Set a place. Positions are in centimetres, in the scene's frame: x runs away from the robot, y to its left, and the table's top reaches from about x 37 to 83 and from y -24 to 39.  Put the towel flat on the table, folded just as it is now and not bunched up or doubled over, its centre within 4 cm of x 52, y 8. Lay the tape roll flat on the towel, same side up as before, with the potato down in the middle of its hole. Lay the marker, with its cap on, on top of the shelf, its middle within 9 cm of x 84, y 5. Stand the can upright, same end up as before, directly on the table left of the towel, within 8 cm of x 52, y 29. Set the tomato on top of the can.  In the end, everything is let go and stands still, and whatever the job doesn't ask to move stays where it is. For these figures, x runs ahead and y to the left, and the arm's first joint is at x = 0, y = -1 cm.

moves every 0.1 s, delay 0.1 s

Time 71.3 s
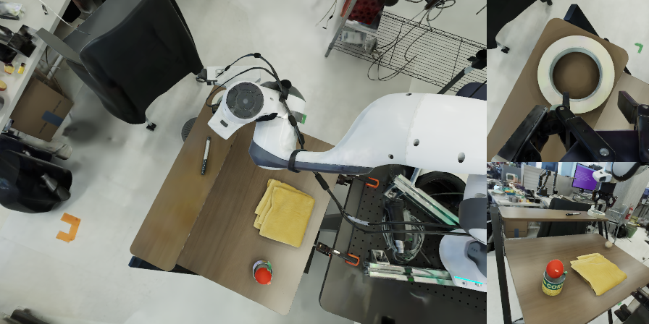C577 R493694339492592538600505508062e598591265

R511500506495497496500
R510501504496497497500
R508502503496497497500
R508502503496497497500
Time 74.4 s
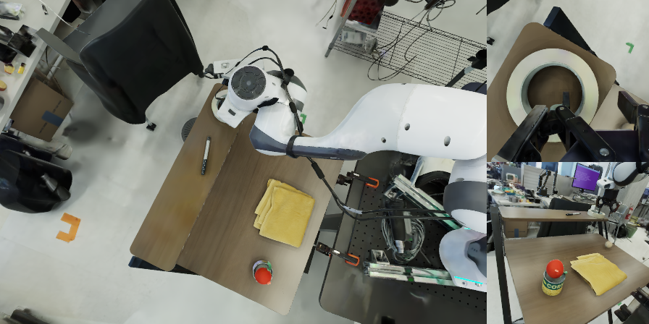C577 R499702346497594533599499512062e599598270

R497509506
R497507506
R496504506
R496502506
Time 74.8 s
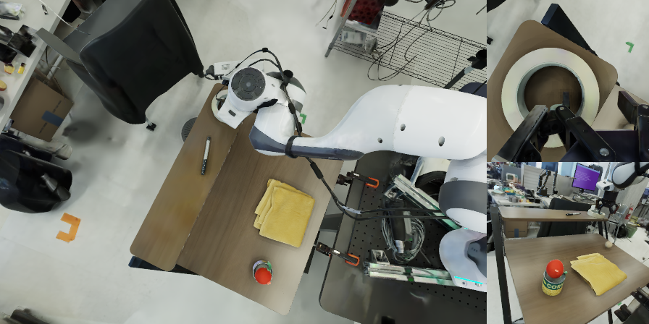C577 R499704347498594533599498512062e599599271

R496500506
R496499505
R496499505
R497500504
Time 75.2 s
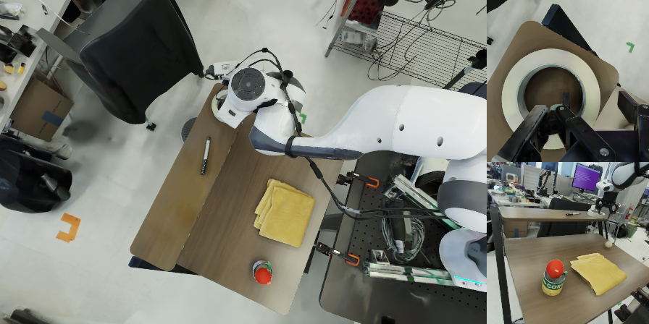C577 R499704347497594533599499512062e598600271

R498501503
R499501502
hold
hold
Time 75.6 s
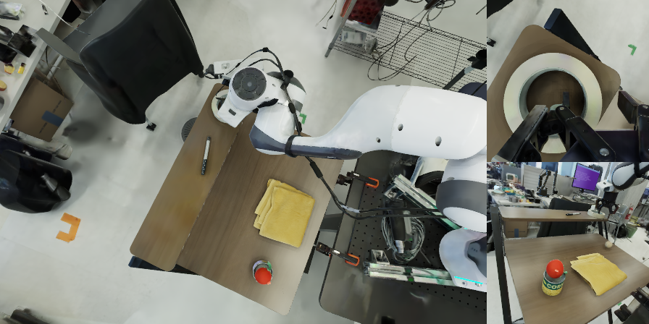C577 R498705348496594534599500513061e598600271

hold
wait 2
R500500499500500500460
R500500499500500500460
R500500499500500500460
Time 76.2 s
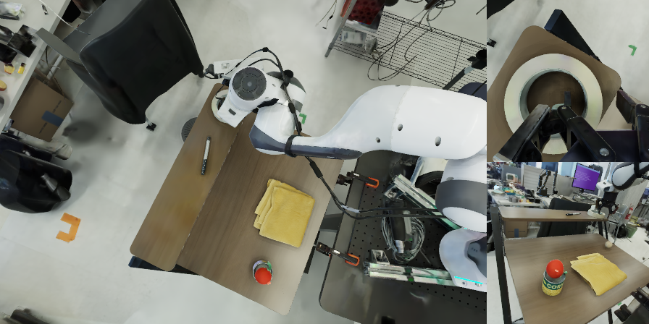C577 R498705348496594534599500513053e598601271

R500500499500500500460
R500500499500500500462
R500500499500500500472
R501500499500500499479
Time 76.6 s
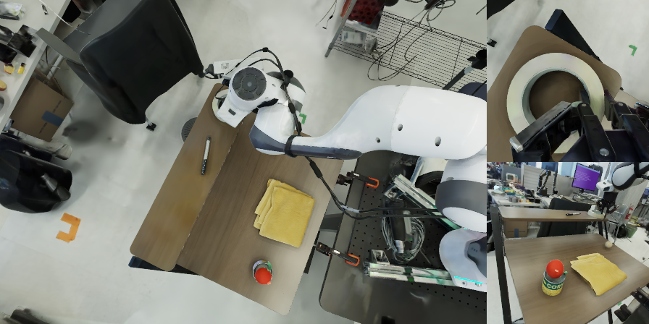C577 R498705348496594534599500513021e598601271

R501500499500500499480
R501500499500500499480
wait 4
R502488498500502500490
R503476496500504500490
R508472482500508500490
R515470470500513500490
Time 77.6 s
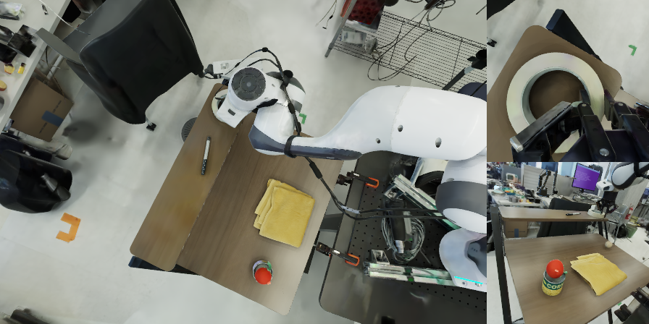C577 R498703348496594534599500512021e598599270

R519474463499515500490
R526482456499516500490
R530488453499517500490
R534492452499518501490
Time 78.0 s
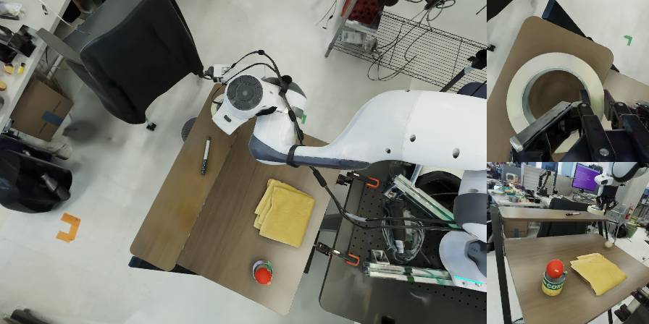C577 R499698339499594534600501500021e598592265

R530493461500515501490
R529494461500515502490
R528495460501515502490
R529496456501517503490
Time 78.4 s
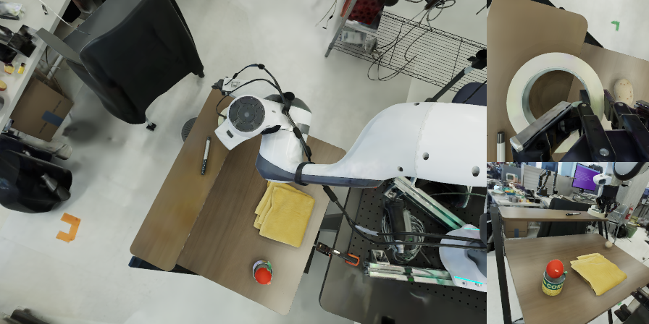C577 R505699327505594533599500486021e599584260

R524496462501514503490
R524496461501514503490
R525497460501514503490
R527499457501516503490
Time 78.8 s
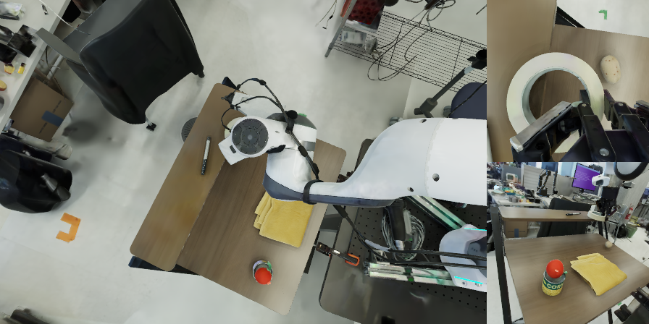C577 R510700315509594532596500472021e600578254

R523498464501513503490
R523499462501514504490
R523500461501515504490
R525501457500516504490
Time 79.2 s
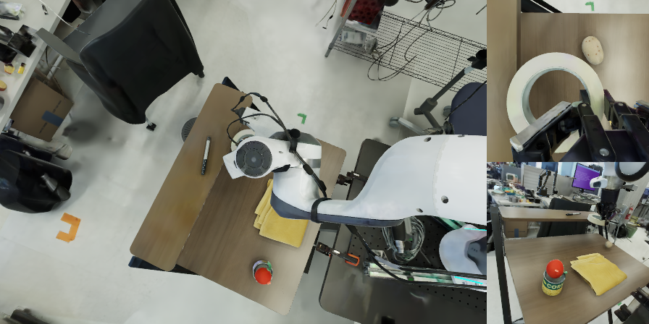C577 R515703305513594531592501460021e601575250

R522499464500513503490
R522500463500513504490
R523501462501515504490
R525503458501517504490
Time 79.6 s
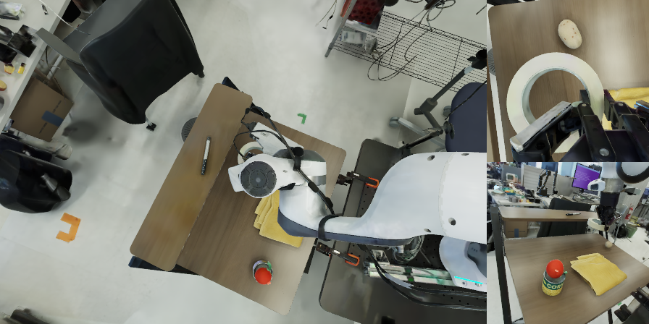C577 R520705294516594529586501448020e601572245

R521501464501513503490
R521501463501513503490
R521502462501515504490
R523504458500516504490
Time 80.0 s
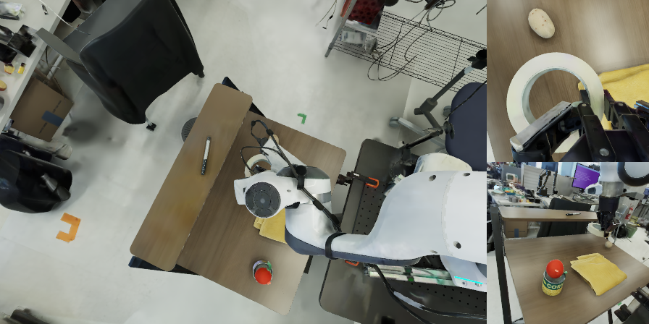C577 R525709283519594527578502438021e602570241

R520502465500513504490
R521503464500514504490
R522504463501515504490
R523506459501516503490
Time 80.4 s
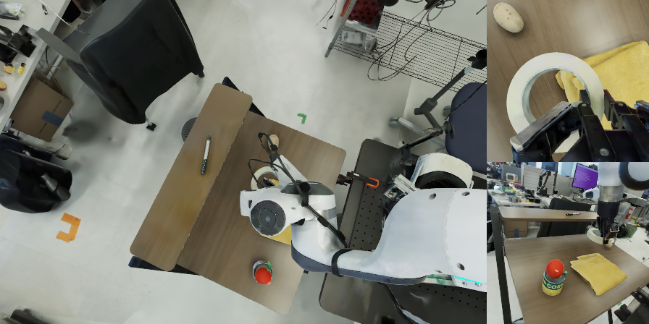C577 R529712272521595524569503428020e602569238

R520504466501513503490
R520506464501513503490
R520508464500515504490
R522510460500516504490
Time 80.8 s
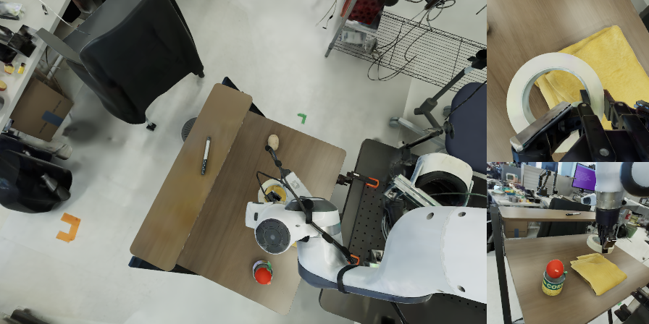C577 R534716261523595521559504419020e601569234

R519507467500513503490
R517510469500513503490
R515511472500512503490
R513512475500512503490
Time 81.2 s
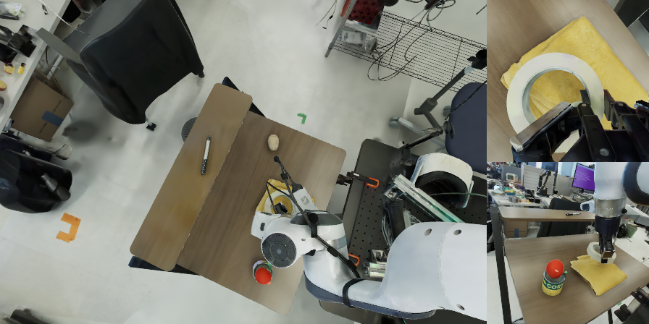C577 R538720252525595518548504412020e601569231

R512512479500510503490
R508513485501507502490
R506513490501505502490
R504512493500504502490
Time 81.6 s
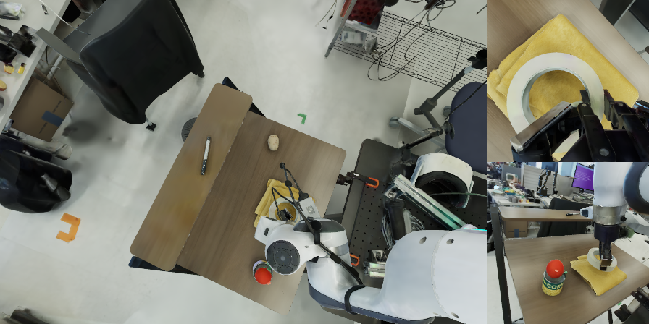C577 R541724247526595516541505409020e600570229

R503512495500503502490
R502511496500503502490
R501510496500502502490
R500510496500502502490
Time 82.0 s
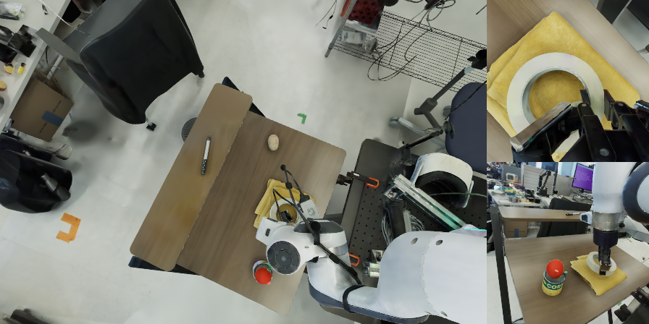C577 R542728246526595516540505408020e599572229

R499508497500502502490
R499505497501502502490
R498503497501502502490
R498502497
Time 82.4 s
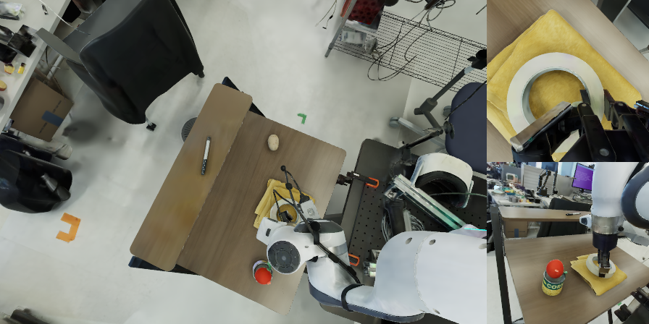C577 R542730246525595516539505408020e598573229

R499502497
R499502497
R499501497
R500501498
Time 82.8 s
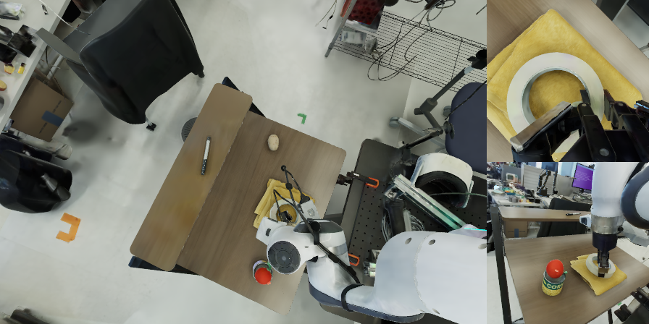C577 R542730246525596516538505408020e598573229

R501501498
R502501499
R502500499
R502500499
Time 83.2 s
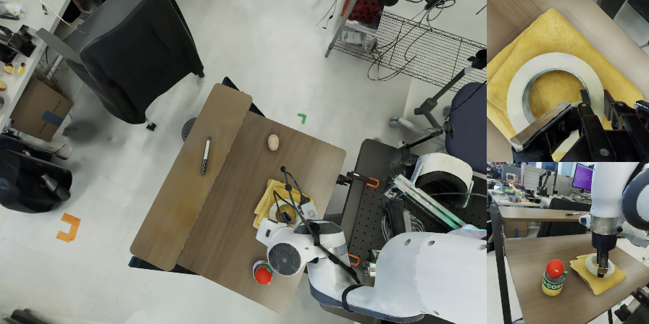C577 R542730245524596516538506408020e598573229

hold
hold
hold
hold
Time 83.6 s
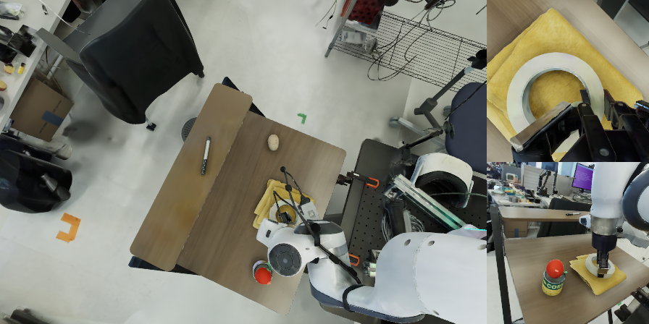C577 R542730245524596516538506408020e598573229

hold
hold
hold
hold
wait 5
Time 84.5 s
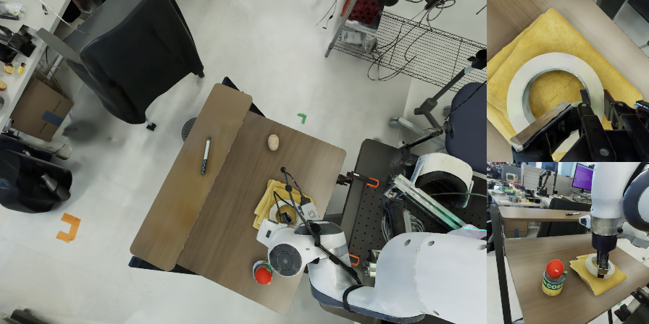C577 R542730245524596516538506408020e598573229

R501499501499501500520
R501499501500501500520
R500499501500500500520
R499498501500500500511
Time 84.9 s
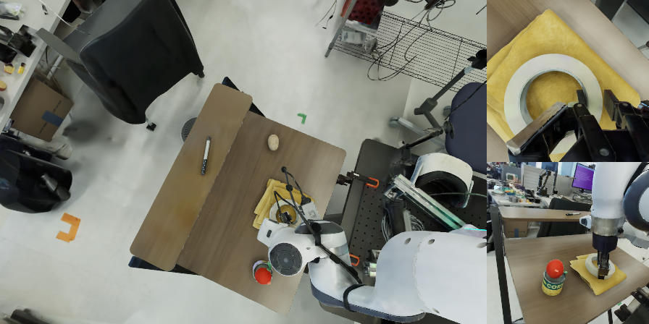C577 R543730245524596516538506408034e598573229

R497497501
R497497501
R497485502500498500500
R498474503499496500500
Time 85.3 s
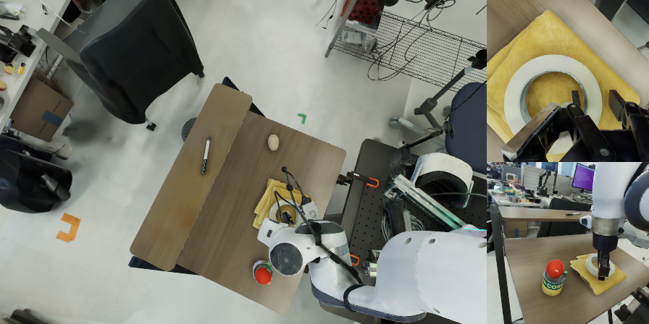C577 R542730245524596516538506408041e598572230

R497466516497489501500
R498460528496483500500
R499466540495479500500
R500473547495478500500
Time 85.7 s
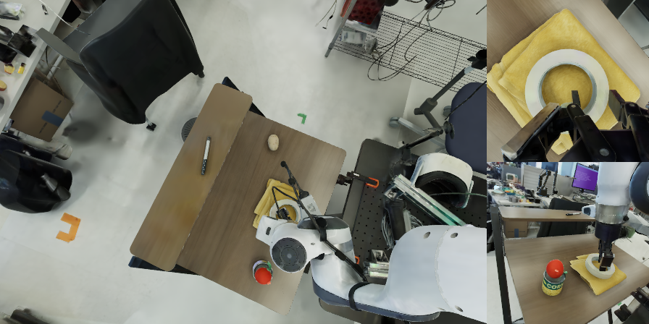C577 R539722249520597515546505411041e602568232

R501483541496480499500
R499491540496480500500
R496496539496479500500
R494498534496480501500
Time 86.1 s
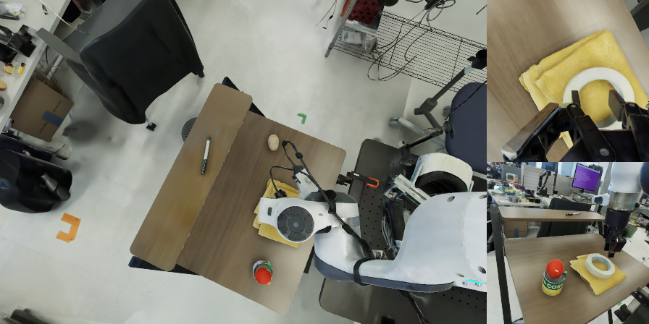C577 R538716263516598514561501421041e606564239

R492500538496480501529
R489500541496479501529
R488501538497481501526
R486504541496480501516
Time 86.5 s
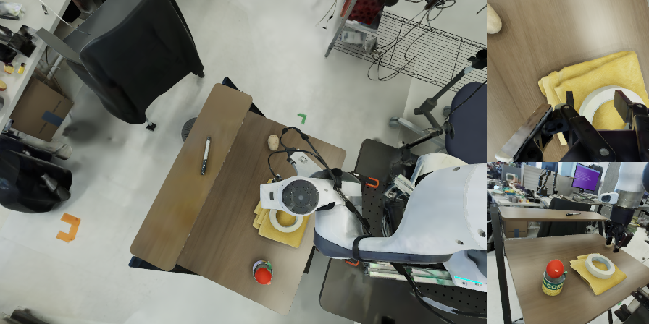C577 R538714274513598512574499433058e608564245

R485507543496479502507
R485510539496480502500
R485513542496480502500
R484515543496479501500
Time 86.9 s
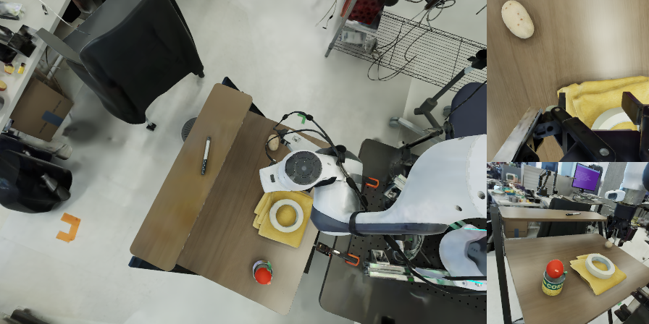C577 R536713287509599511585498447070e610565252

R483515539496481501500
R483517541496480501500
R483518543495479501500
R484517539495481501500
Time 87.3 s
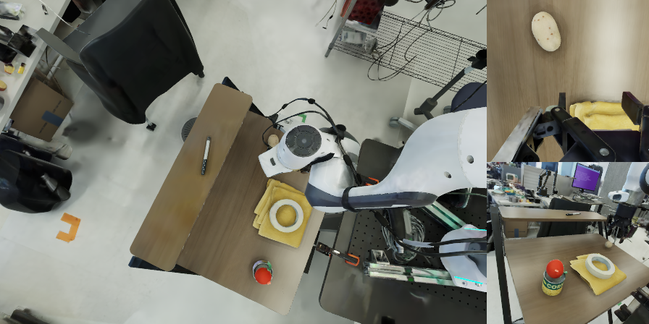C577 R534715299505600508593499463070e610569260

R485519539495481501500
R486519536495482500500
R486519532495483500500
R487517526496486499500
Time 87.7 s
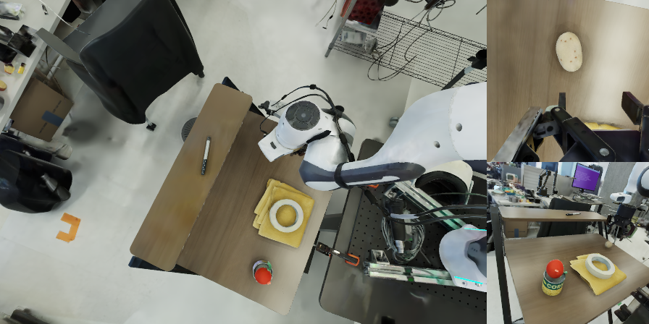C577 R531717311501600506598500479070e611575269

R488518520496488499500
R489518515496489499500
R490518512497490499500
R492517510497492499500
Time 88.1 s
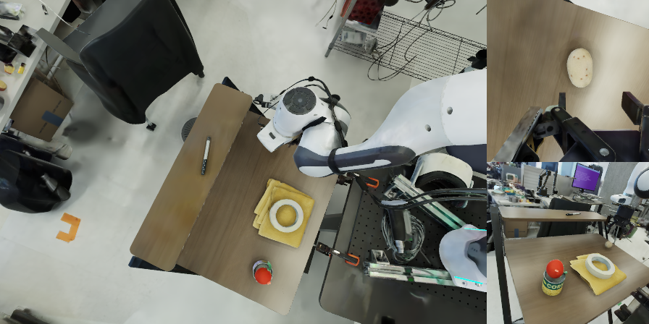C577 R530719317500600503599500490070e612579274

R493516509497493499500
R494515509497493499500
R494514508497493499500
R494514508497493499500
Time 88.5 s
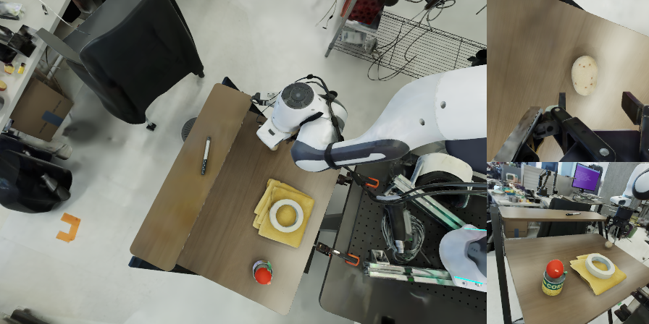C577 R529721320499600502600501495070e612582276

R495513505498494498500
R496512503498496498500
R496511501498497498500
R496510500498497498500
